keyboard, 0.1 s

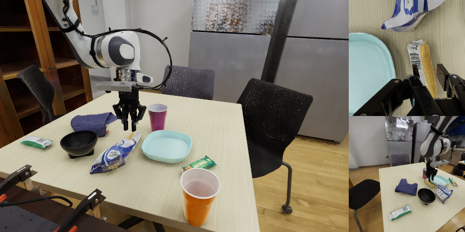R -158 358 629, 2 96 -26, -93 12 34, 32. Camera 436, 2 43 90, 100 -4 0

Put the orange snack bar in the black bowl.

> a2 w2 i1 q2 l3 z18
